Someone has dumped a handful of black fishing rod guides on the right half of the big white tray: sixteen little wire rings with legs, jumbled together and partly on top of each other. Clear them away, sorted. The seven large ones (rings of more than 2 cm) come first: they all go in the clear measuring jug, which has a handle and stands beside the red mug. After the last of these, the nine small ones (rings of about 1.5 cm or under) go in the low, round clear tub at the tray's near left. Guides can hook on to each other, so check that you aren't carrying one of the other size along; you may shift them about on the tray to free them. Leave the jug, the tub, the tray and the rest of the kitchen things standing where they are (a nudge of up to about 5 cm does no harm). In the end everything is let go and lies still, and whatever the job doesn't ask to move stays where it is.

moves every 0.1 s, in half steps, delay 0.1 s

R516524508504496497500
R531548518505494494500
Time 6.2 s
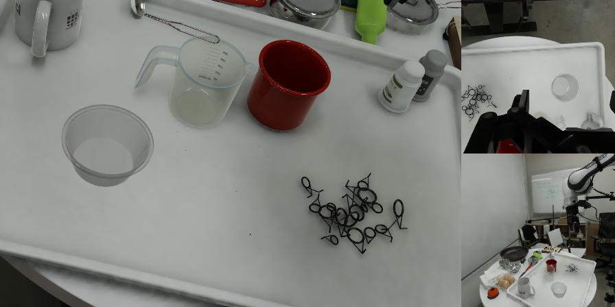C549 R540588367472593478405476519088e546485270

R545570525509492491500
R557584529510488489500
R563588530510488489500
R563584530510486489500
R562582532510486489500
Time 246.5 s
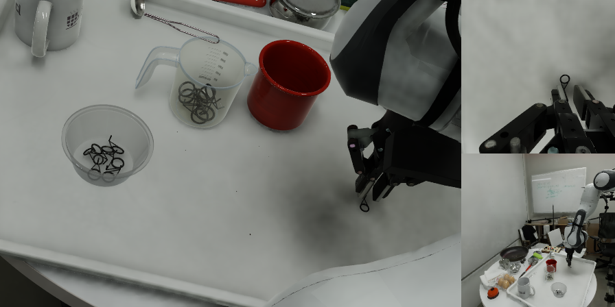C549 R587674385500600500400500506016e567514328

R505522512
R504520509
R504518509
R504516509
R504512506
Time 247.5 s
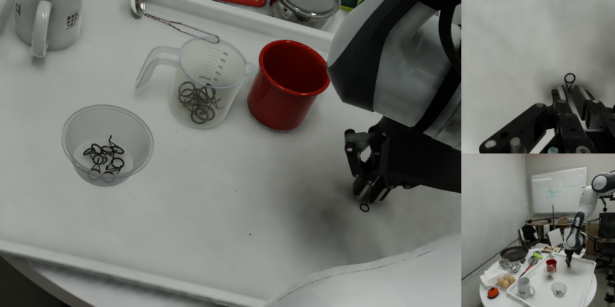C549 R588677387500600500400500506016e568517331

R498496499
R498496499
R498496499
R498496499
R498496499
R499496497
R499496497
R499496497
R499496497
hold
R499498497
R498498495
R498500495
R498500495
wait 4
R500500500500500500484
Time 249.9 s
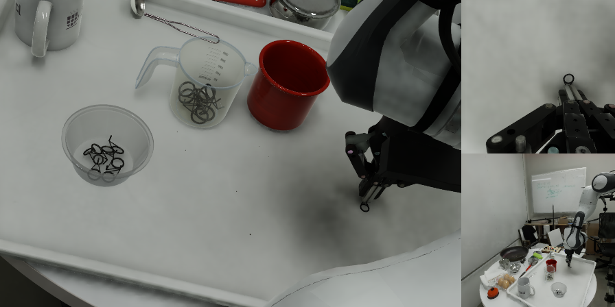C549 R588676387500600500400500506001e567515330

R499484502
R499468502
R489444499
R478424495
R457414492
R443412489
R452436489
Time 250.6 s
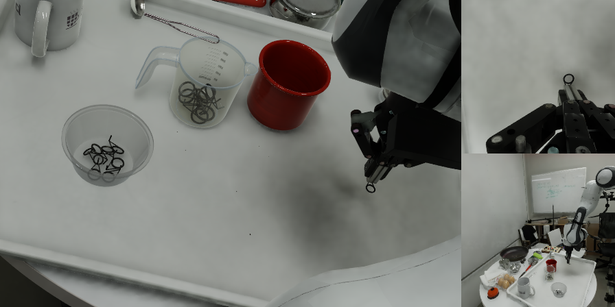C549 R584665388500600502400500505001e564509325

R469462486
R487484486
R499498488
R502502492
R503502495
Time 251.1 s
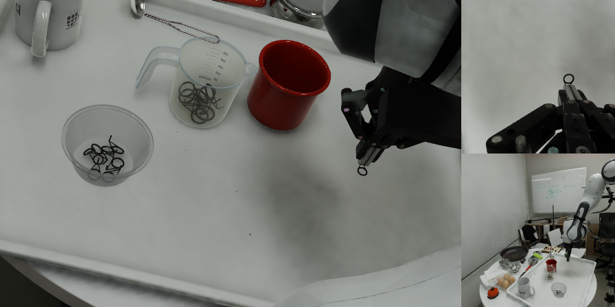C549 R580660387500600502400500505001e561504321

hold
hold
hold
R502498505
R502498505
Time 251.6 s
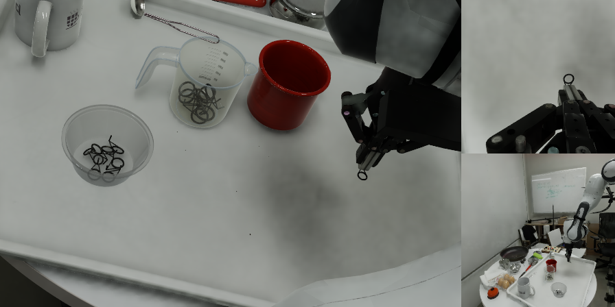C549 R580660386500600500400500506001e561504321

R502498505
hold
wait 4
R470488501
R442476499
R396458501
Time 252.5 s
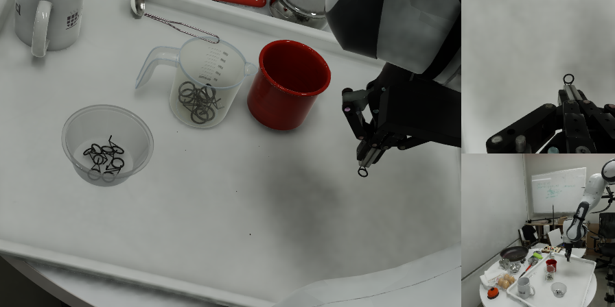C549 R579659387500600500400500507001e559503320

R361444496
R336442490
R328444486
R329458482
R332472481
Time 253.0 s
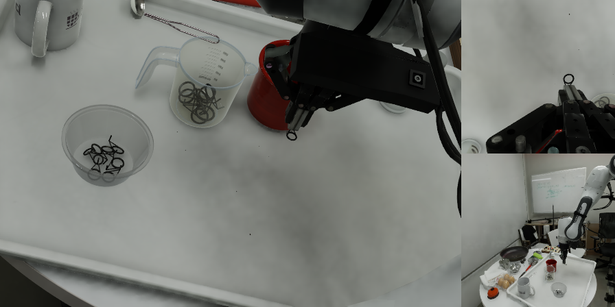C549 R549651389499600500400499507001e548499315

R336486483
R336496486
R339508489
R339516494
R380552502
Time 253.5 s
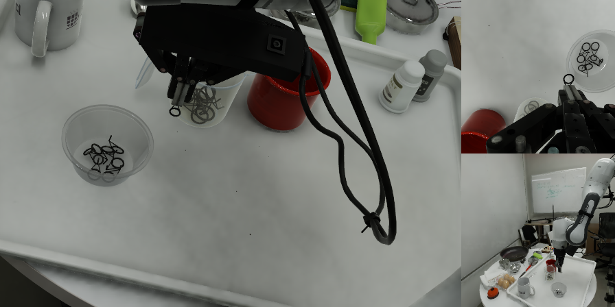C549 R517649386499600500400499507001e538498314

R419590505
R463610510
R489614517
R501600521
R502582519
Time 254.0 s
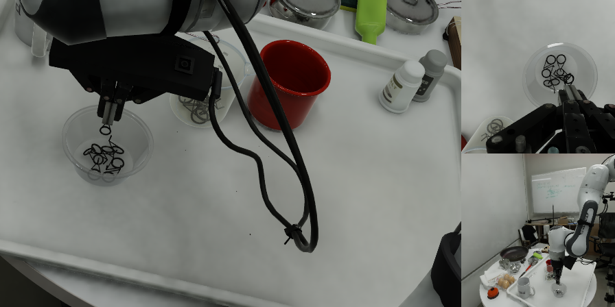C549 R507662385500600498400500507001e531505321

R497560519505498498499
R494548517505498498499
R493532514505498498499
R494524512507496499499
R495518511507496499499
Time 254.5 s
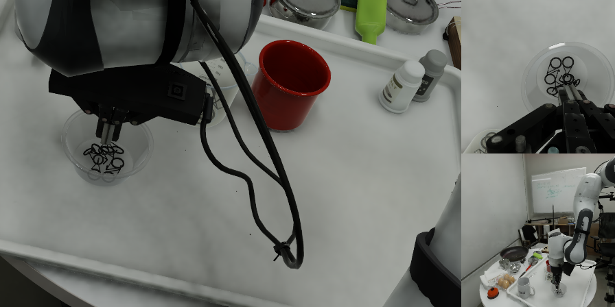C549 R507669386500600497400500508001e530510327

R495514509507496499499
R495514509505498498499
R495514509505498498499
R496514507
R497510505
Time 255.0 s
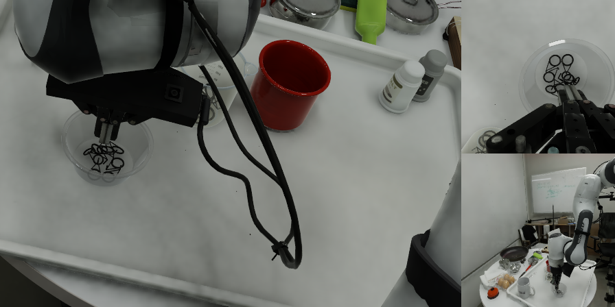C549 R507670386501600499400501507001e529511327

R501506503
hold
hold
hold
hold
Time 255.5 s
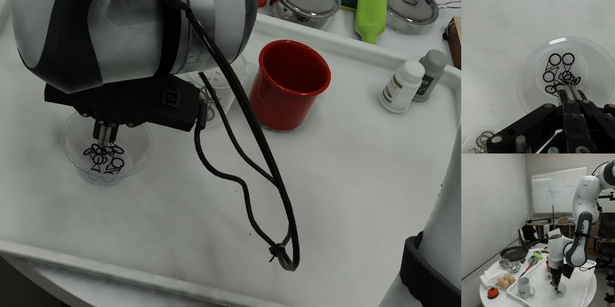C549 R507671387501600500400501506001e528512328

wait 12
R499498497499500502514
R499498497499500502507
R499498497499500502505
hold
hold
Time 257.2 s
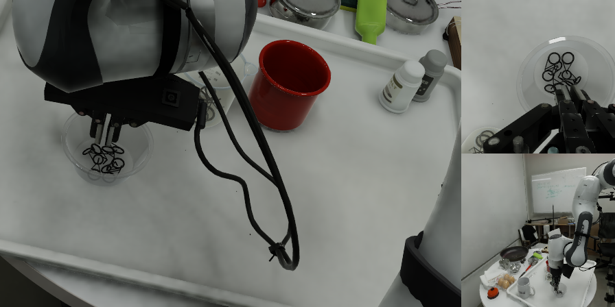C549 R507671387501600500400501506007e528512328

hold
hold
hold
R501462498
R500426500
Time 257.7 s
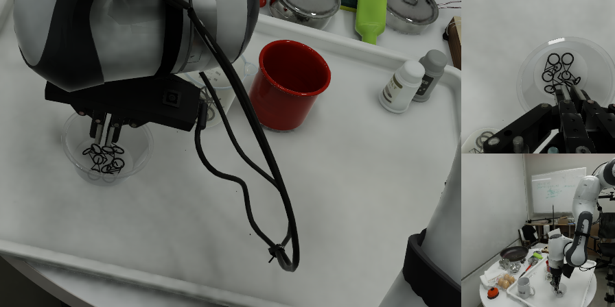C549 R507670387500600500400500507007e530510326

R501388498500498500540
R502364496500498500540
R504358493498498499540
R504362488498498499540
R502404487497500501540
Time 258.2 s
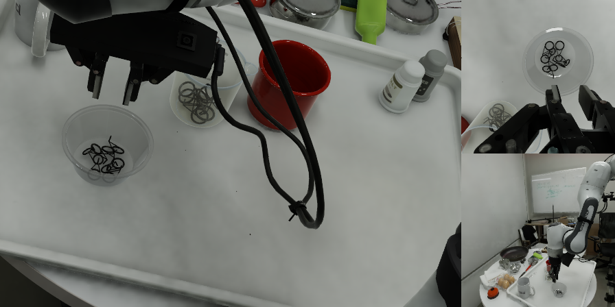C549 R507649389501600501400501507037e533500316

R500446487497500501540
R499482488497498501540
R500504491497498501534
R498508495496498503525
R496506500499498502516
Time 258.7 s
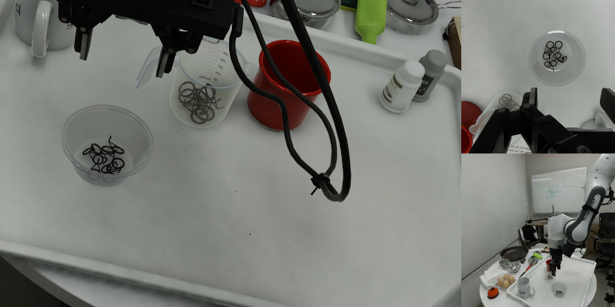C549 R507642387501600501400501507080e535495308

R496504503499500502507
R495504504
R495504504
R495504504
R497504505
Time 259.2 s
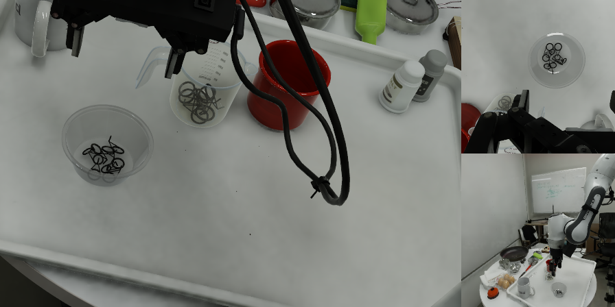C549 R507642386501600500400500506088e535495308

R497504505
R497502505
R497502505
R497500505
hold
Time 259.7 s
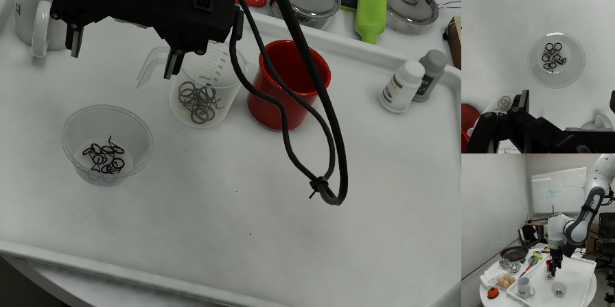C549 R507642387500600500400500507088e535495309

hold
hold
hold
hold
hold
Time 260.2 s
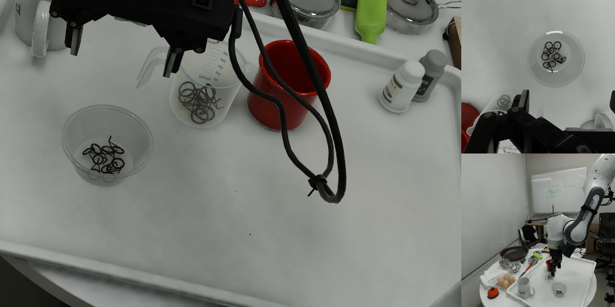C549 R507642387500600500400500506088e535496309

hold
hold
hold
hold
hold
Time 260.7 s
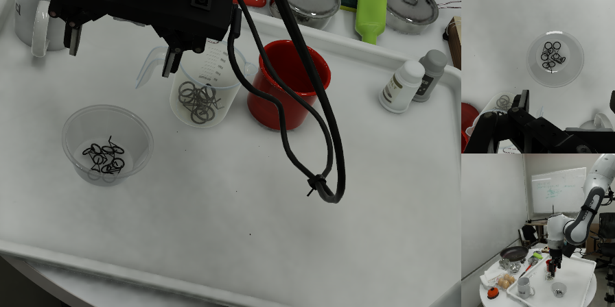C549 R507642387500600500400500506088e535496309

hold
hold
hold
hold
hold
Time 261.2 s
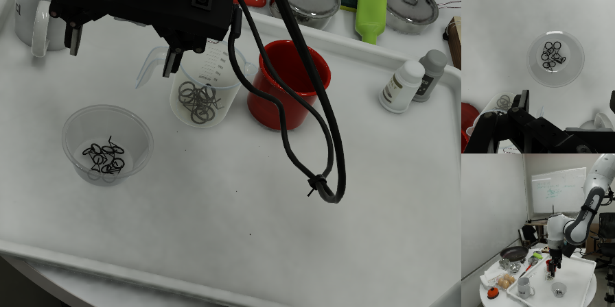C549 R507642387500600500400500506088e535496309

done
